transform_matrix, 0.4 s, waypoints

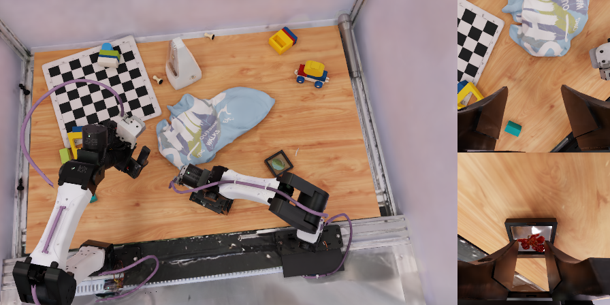R 150 -47 19, 8 14 -99, 86 -51 0, 40. L 282 179 177, 50 -49 -72, -70 -71 0, 85. Camera -99 -48 1274, 30 -3 -95, -11 -99 0
right matrix: 0.502 0.861 0.081 0.150 0.850 -0.508 0.138 -0.047 0.160 -0.001 -0.987 0.019; gripper: 0.040
left matrix: 0.511 -0.700 0.498 0.282 -0.503 -0.714 -0.487 0.179 0.697 -0.002 -0.717 0.177; gripper: 0.085

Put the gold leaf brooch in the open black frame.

right matrix: 0.500 0.861 0.093 0.152 0.845 -0.508 0.164 -0.043 0.188 -0.004 -0.982 0.025; gripper: 0.026
left gripper: 0.087
